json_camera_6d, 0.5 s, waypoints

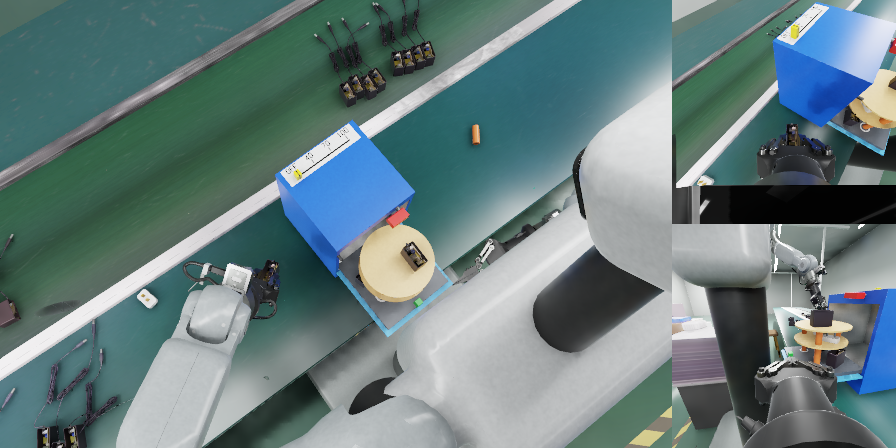R 250 124 1132, -86 50 9, -47 -85 24, 0. L -134 100 1094, 16 -18 97, 95 30 -10, 26. Camera 1242, 1 -28 -96
{"right": {"position": [0.250, 0.124, 1.132], "rotation": [-0.198, -0.166, -0.966, -0.472, -0.848, 0.243], "gripper": 0.000}, "left": {"position": [-0.134, 0.100, 1.094], "rotation": [0.270, -0.937, -0.219, 0.950, 0.297, -0.100], "gripper": 0.026}}

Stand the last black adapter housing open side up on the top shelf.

{"right": {"position": [0.246, 0.133, 1.135], "rotation": [-0.202, -0.167, -0.965, -0.466, -0.850, 0.245], "gripper": 0.000}, "left": {"position": [-0.074, 0.123, 1.067], "rotation": [0.399, -0.883, -0.246, 0.877, 0.446, -0.180], "gripper": 0.015}}
